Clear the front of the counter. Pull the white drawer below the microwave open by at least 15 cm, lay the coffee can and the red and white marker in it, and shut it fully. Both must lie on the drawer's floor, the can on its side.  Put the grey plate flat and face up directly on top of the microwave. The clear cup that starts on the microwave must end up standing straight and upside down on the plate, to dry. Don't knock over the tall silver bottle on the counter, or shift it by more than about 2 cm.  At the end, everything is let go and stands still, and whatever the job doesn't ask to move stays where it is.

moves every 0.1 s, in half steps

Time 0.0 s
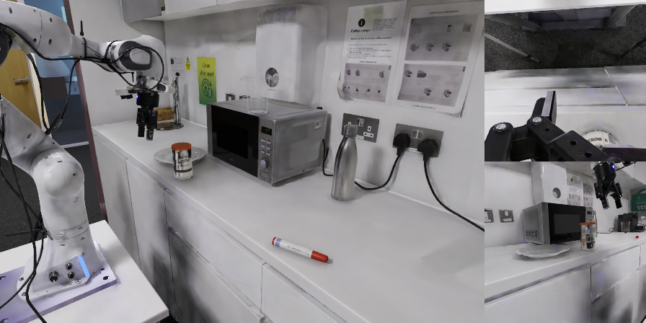C521 R415577508488597480442510581088e349500429

R515510484501508509500
R531518466505516518500
R559534437510532535500
R580546416515544548500
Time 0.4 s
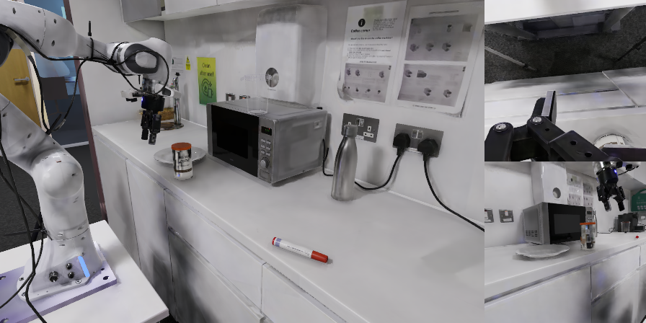C521 R420580502479596483449504586088e352499430

R593556401517550560500
R599558394518554564500
R597558396520554565500
R599556401521552563500
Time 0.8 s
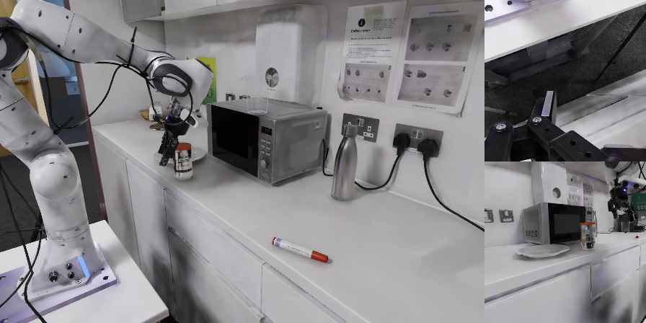C521 R435590485451587503477484596088e364496435

R603554404525550556500
R607554403528548551500
R609556402534546540500
R610560400536544532500
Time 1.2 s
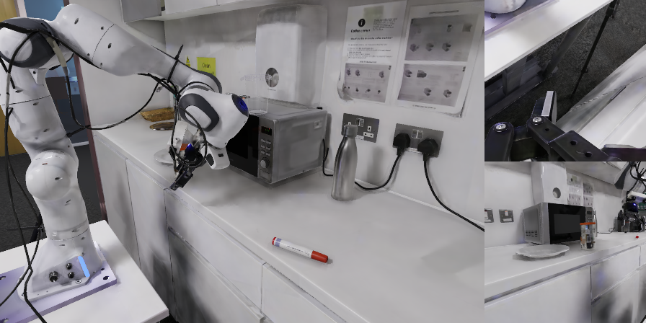C521 R449600469438572530508467594088e385496441

R608564399542542521500
R609566397544540513500
R607572397548540500500
R606574392550540492500
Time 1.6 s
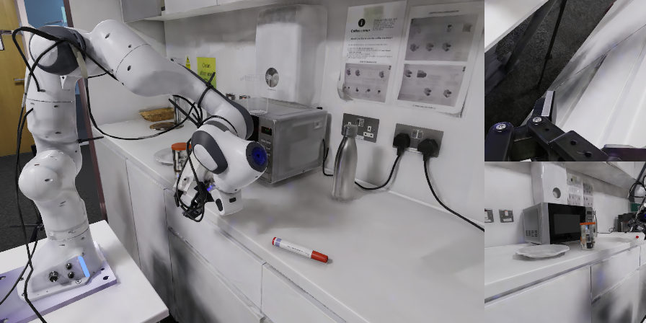C521 R463611453446561558529449581088e405502441

R604578392552540480500
R603580389554538473500
R601584389555538464500
R600586386557538459500
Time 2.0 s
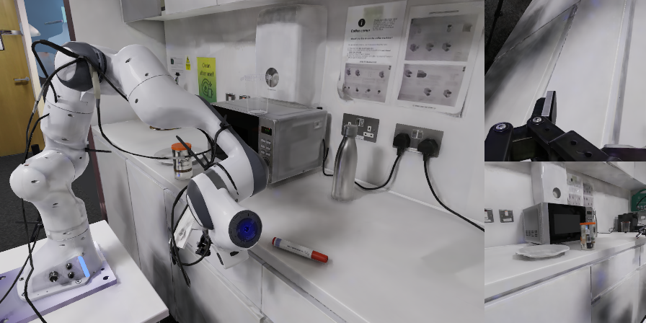C521 R477623437471549582535426557088e422513433

R597586387557538457500
R597586389558538455500
R589578400552532459500
R582568410547528462500
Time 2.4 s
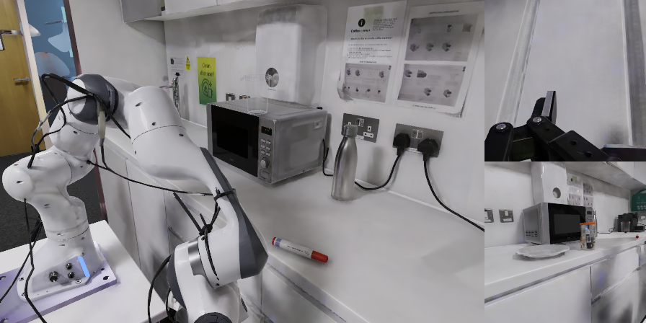C521 R488636421499530595527408529088e434530418

R567550433537518469500
R555534450528512475500
R540514471518504482500
R529500486512500489500
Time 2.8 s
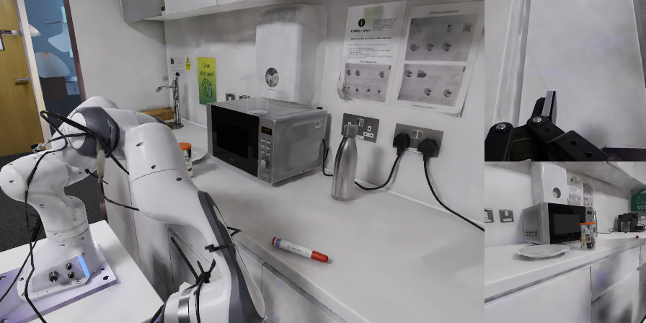C521 R494643414510518598519403516088e438543407

R521490494506498494500
R516486496506498495500
R512486495506500495500
R507488496505500497500
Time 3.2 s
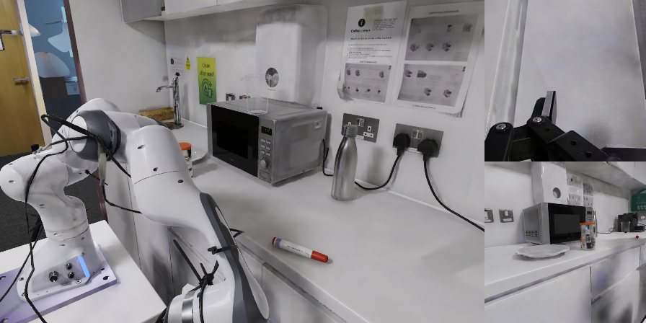C521 R496643414509517598517403515088e438544407

R506492495
R504496495
R501498496
hold
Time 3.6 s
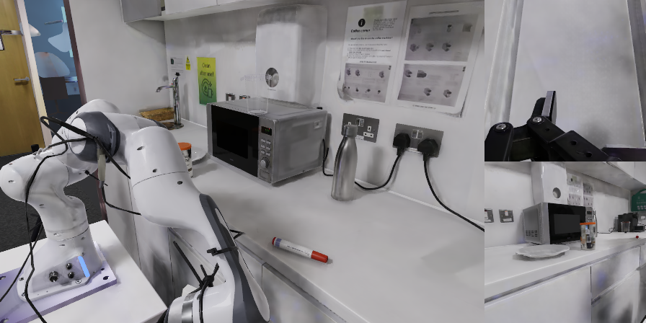C521 R496642413510515598516402513088e438545406

hold
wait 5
R507500517
R512502535
R518502551
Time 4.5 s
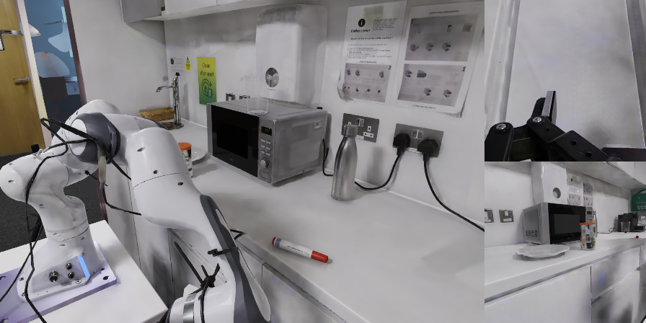C521 R497642415510514599515402512088e438545406

R521506561
R522510559
R523512553
R523510542495504503500
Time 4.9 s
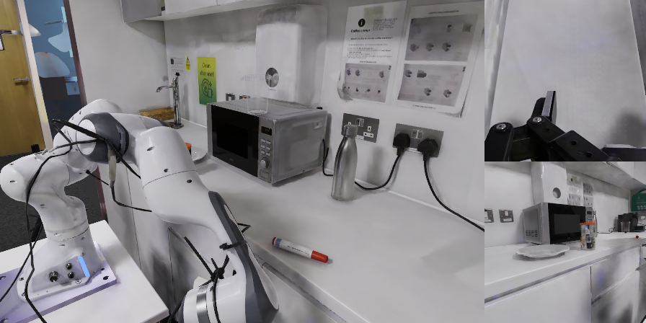C521 R501642423508512599515402511088e440545409

R526510533495504503500
R525510527495504503500
R526512525493504502500
R518512516493504502500
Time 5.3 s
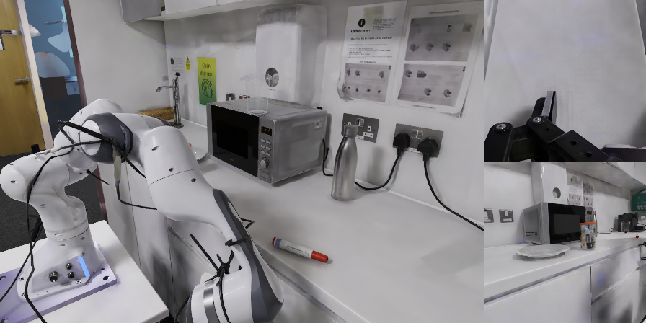C521 R504643427509512599515402511088e441545411

R512512510493502502500
R508508509495502503500
R506508506495502503500
R505530504495502503500
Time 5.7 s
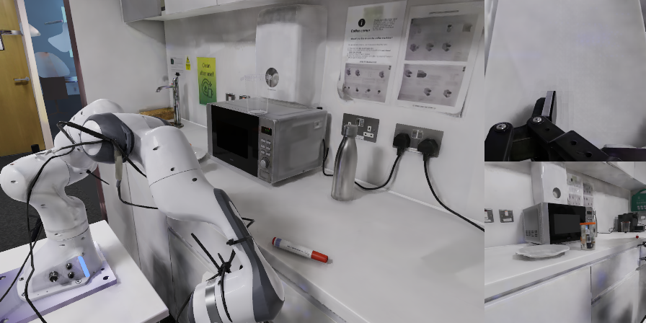C521 R505643427509512599515402511088e441546411

R503550503495502503500
R498562499
R495568496
R480568483493500502500
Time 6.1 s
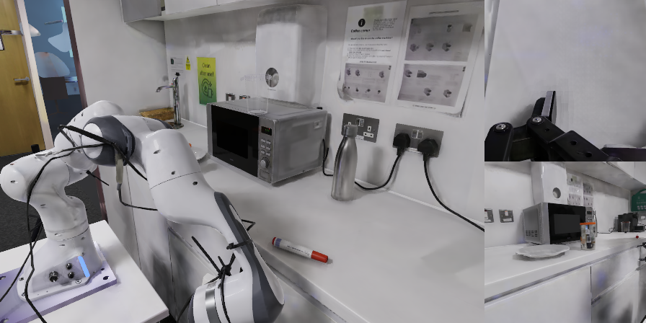C521 R505645428510511599515402509088e441547410

R463570470493500502500
R447570455491500503500
R432570444488500505500
R419568431479500513500
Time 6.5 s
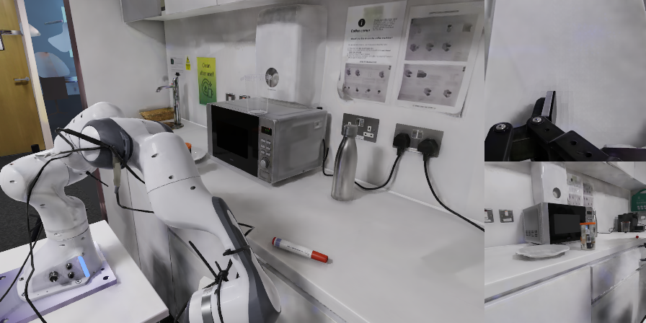C521 R503644426510508599516402507088e441547409

R408566424471502520500
R399564415453502536500
R393560411441504549500
R390556408430508558500
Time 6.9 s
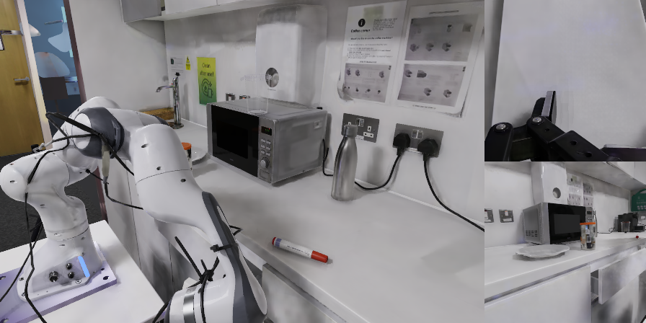C521 R492644417508519598529406516088e438541410

R390554408422510562500
R391552412420512557500
R392550415422514551500
R390550414421516545500
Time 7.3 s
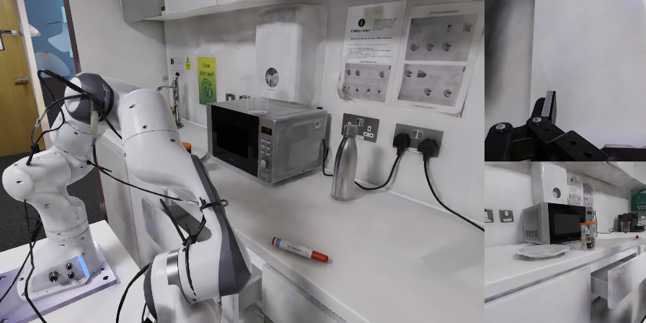C521 R481643408504548588551424539088e432527419

R386548413423518539500
R381548411424518537500
R377546410424518535500
R376546412427516534500
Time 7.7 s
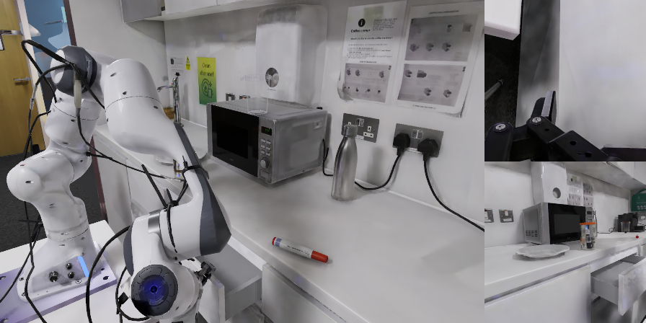C521 R471641398502571570565446553088e423514427

R378546415429516535500
R391548425439512529500
R402548437448510526500
R422552453462506522500
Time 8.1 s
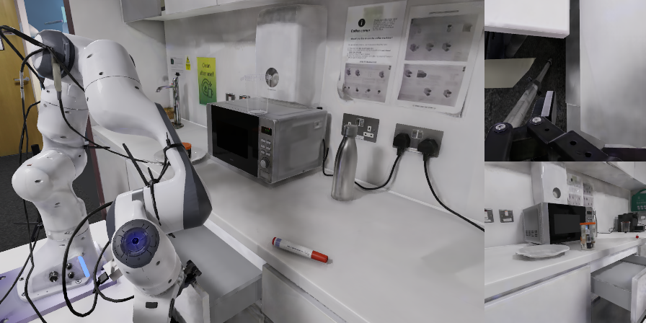C521 R462640391500585553574464557088e412506432

R436554464471502518500
R446556471476498516500
R449556474479498514500
R458538481481496515500
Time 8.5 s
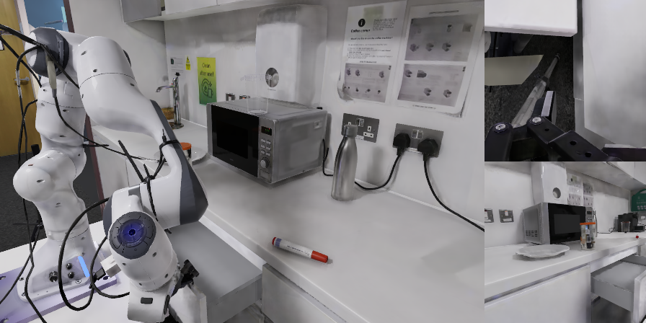C521 R461640390500586550575467557088e410505433

R466520488481498515500
R473496492483496514500
R480476498484496512500
R479464500489498507500
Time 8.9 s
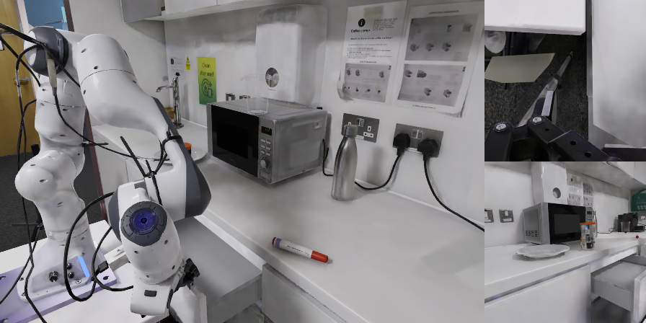C521 R461638389494589545576475559088e408504434

R484456505495498503500
R483464507
R481476509
R479486513
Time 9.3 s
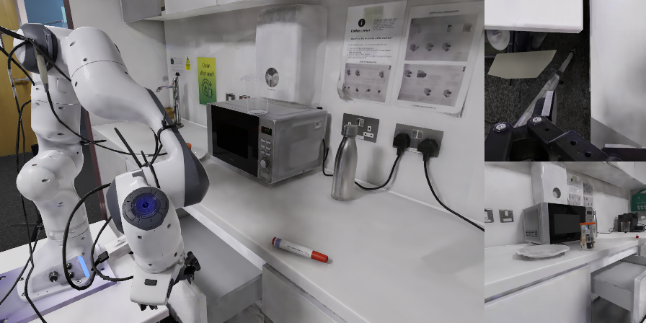C521 R461634388495590543577476559088e404502433

R477494514
R479498514
R482498511
R489496507
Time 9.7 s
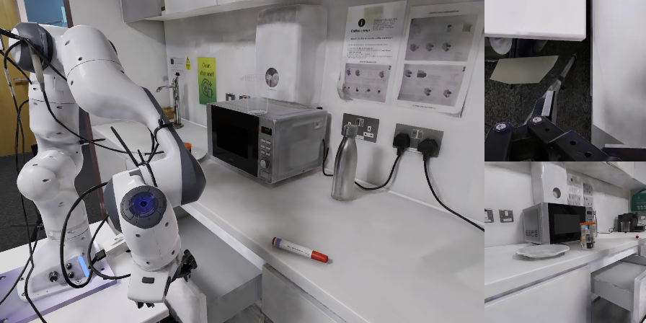C521 R459634389493590544576476560088e402501433

R495496503
hold
hold
R503502497
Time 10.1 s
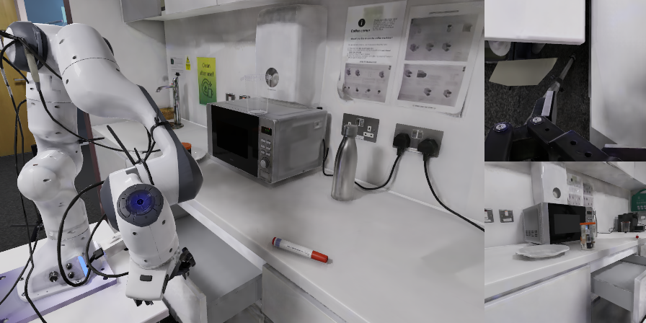C521 R458633390494589544576475560088e400500433

R504504495
R503504497
R501504496
R501504498
R501504498
R501504498
R505478504
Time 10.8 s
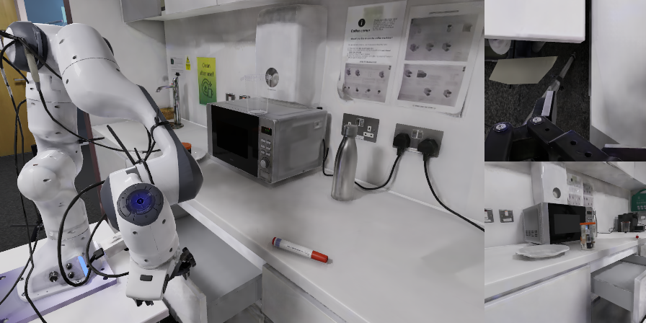C521 R458633390494590544576476560088e399500433

R512454510500498500500
R519432535506486494500
R526414558515476486500
R526418600530456476500
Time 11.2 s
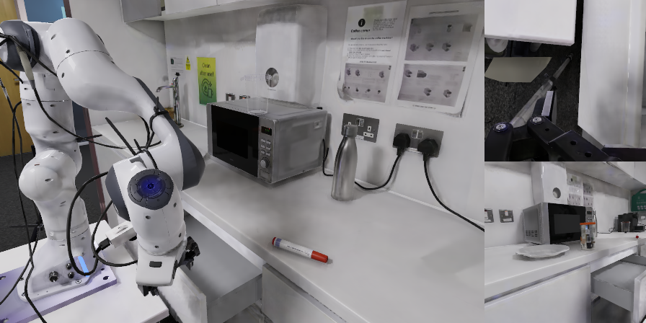C521 R461627394493589545571473565088e395499433

R522428626541440469500
R521442651550424459500
R524452666556416454500
R520452673556414448500
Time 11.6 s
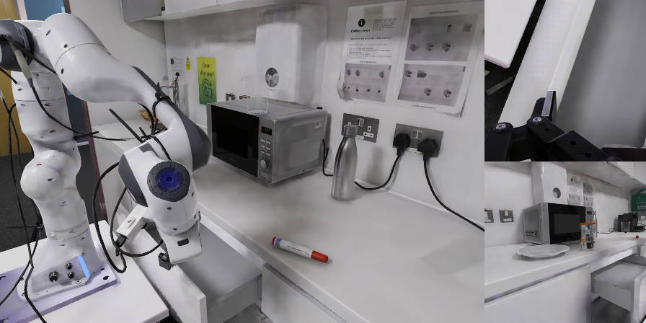C521 R464619416489579560538447576088e391498433

R516448674554414445500
R507440669553418443500
R499432669554422441500
R487420665553430437500
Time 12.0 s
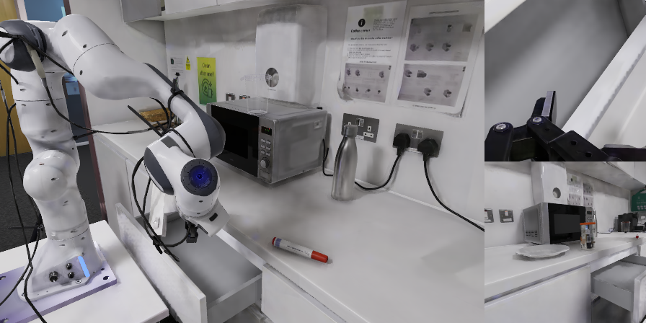C521 R465613441479567571490426567088e391498435

R479410665553434435500
R471404665552438432500
R464402665551440430500
R460406666549438427500
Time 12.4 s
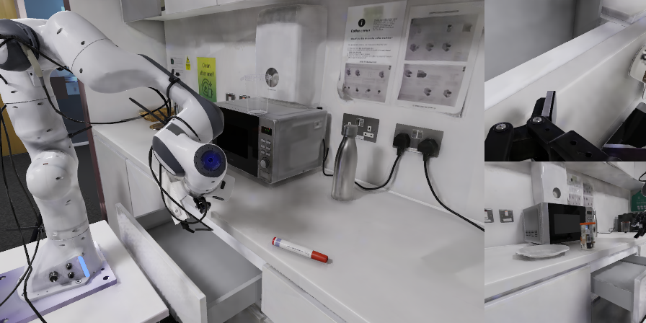C521 R462603464473558577449424540088e384496434

R457410669548436425500
R455420668545436420500
R457430669542436417500
R455440666538436411500
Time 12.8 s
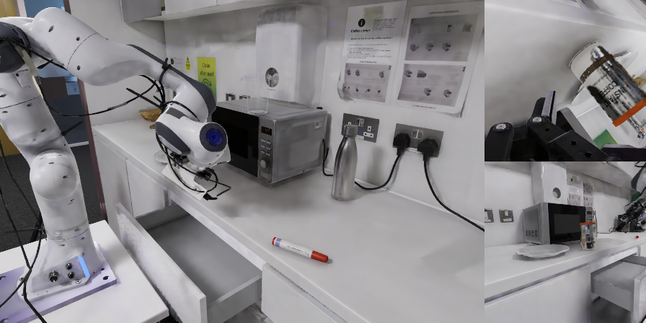C521 R456593489467554577417445503088e375496432

R456448664536436409500
R459454647532442416500
R463460629530448423500
R473468596524460441500
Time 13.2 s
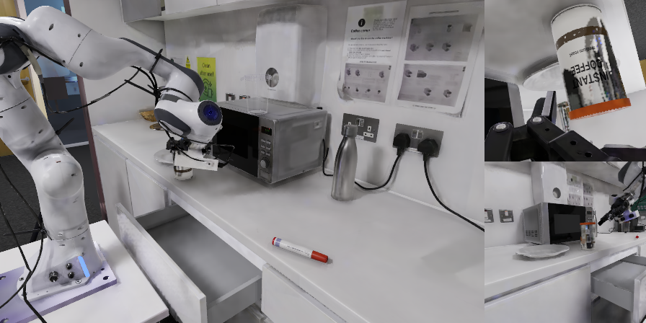C521 R449588511465558574406482470088e370496429

R480474571520470454500
R489480543516482469500
R497486524514492481500
R500488513512496489500
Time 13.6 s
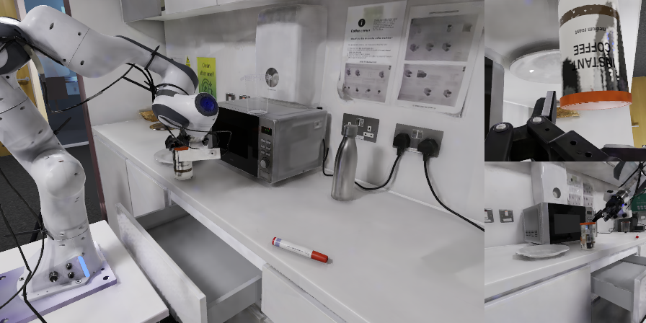C521 R447586517466560572408495460088e369496428

R501488509511500493500
R502488507510500495500
R502488507510500495500
R501490504507500496500
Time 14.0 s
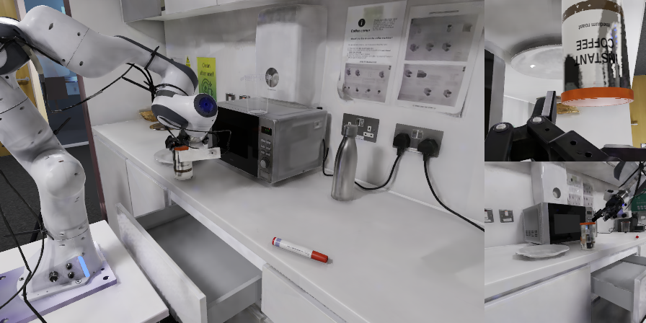C521 R447586518467558574408498460088e369496428

R501494502
hold
hold
hold
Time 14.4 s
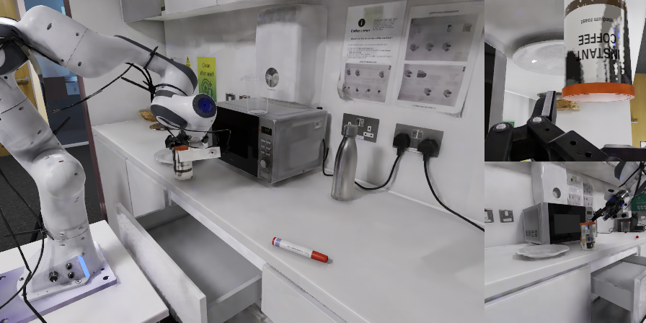C521 R448585518467557575408500460088e368496428

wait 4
R496516513
R492532527
R486542540
R483550547
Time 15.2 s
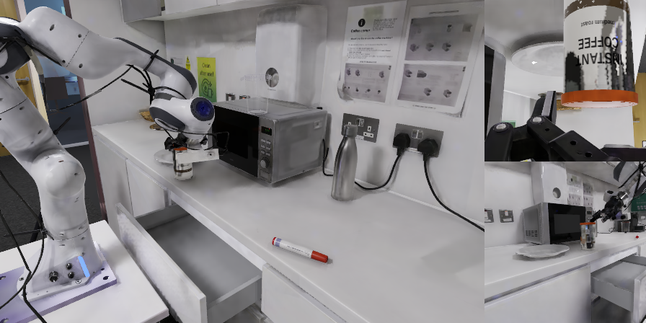C521 R446588521468557576408500461088e369496429

R482550551
R484550554
R485544550
R488540546
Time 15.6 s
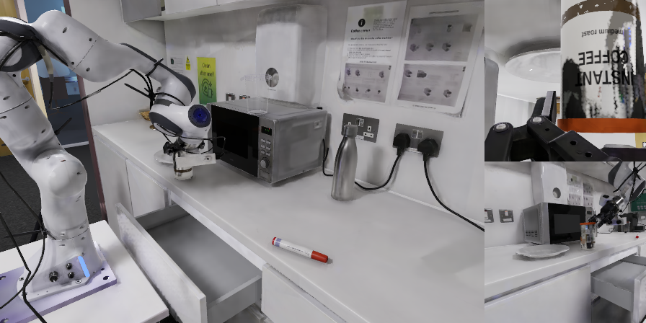C521 R443594528468557576408500461088e372496432

R494528532
R500520519
R503512509
R505506506
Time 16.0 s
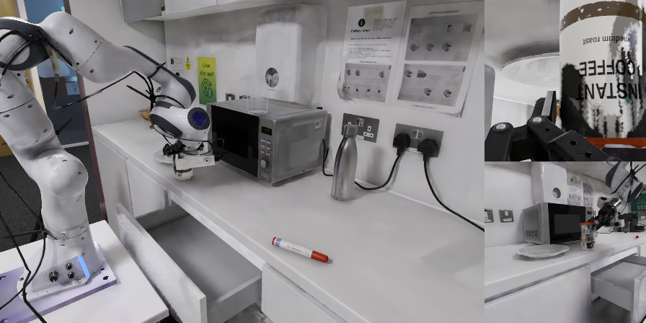C521 R442596530467557575408500460088e373495434

R505506506
R505506506
R504506507
R505504506
R505502504
R506498502
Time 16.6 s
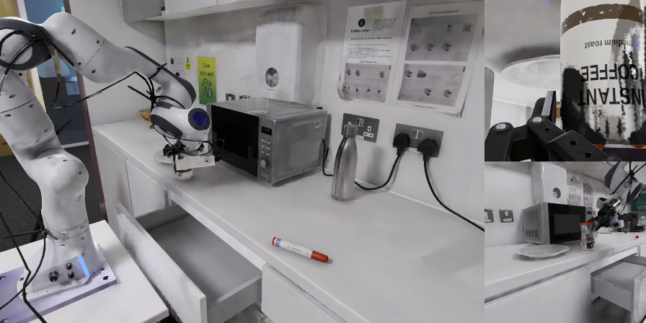C521 R442597531467558575408500460088e374495434

R506498502
R504498501
R500498500
hold
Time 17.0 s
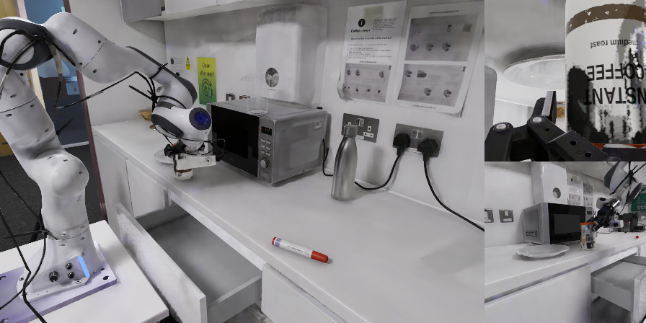C521 R443597531467558575408500460088e374495435

hold
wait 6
R498498499500500500460
R498498499500500500460
R498498499500500500460
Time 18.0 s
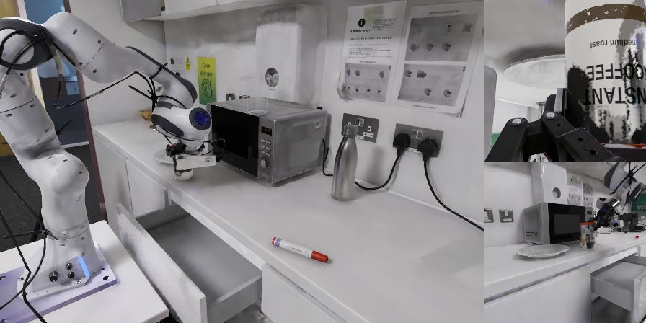C521 R443597531467558575408500460073e374495435

R498498499500500500460
R498498499500500500460
R498498499500500500460
R498498499500500500460
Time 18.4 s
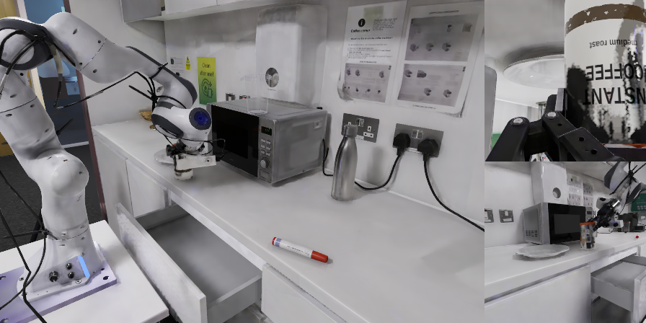C521 R443597531467558575408500460072e374495434

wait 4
R497472497
R495446496
R494422486496504505490
R494406477492510512490
R501424454482524524490
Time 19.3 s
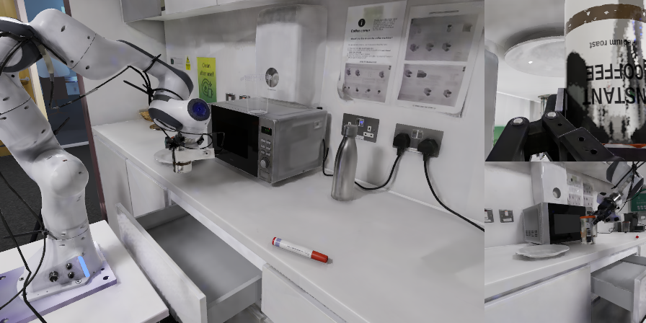C521 R442588530468557575407497463072e370496430

R507448437477536535490
R514480412465552552490
R516502394457564566490
R517516382452574575490
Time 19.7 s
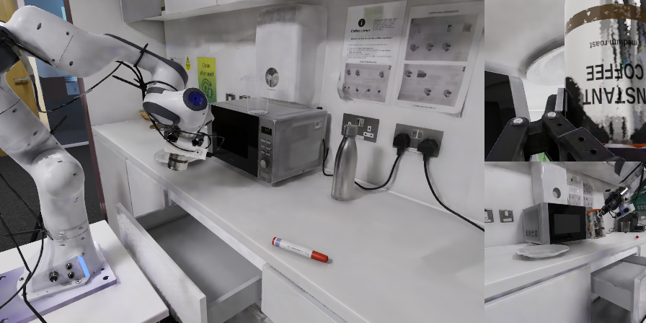C521 R446584519472561574405469490072e362497426

R518520378449578578490
R517520377448580580490
R517518377448580580490
R518520380448580582490
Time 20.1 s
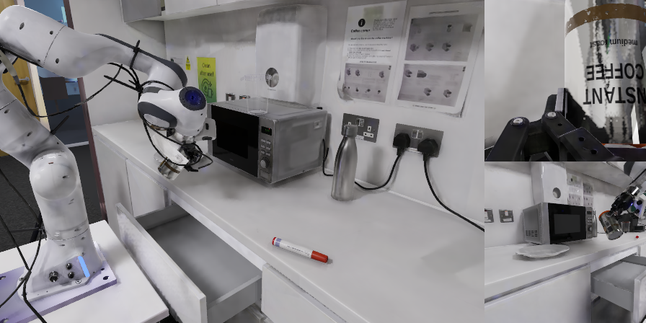C521 R449587501475568569430438536072e357498427

R520520381446580582490
R520524385446582582490
R522532387444582581490
R519546397447580578490
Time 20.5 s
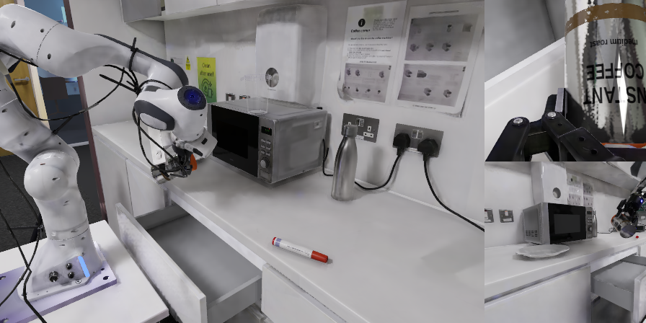C521 R451591484475574563479433571072e356498431

R517556405448576576490
R512570414449574572490
R508576419447572570490
R502586423446572567490
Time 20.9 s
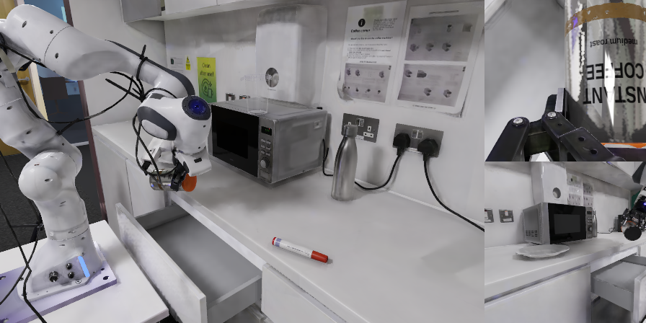C521 R451600472471578555530452583072e362496435

R501592427447572565490
R504600432448570560490
R503608436450566556490
R501620448459550544490
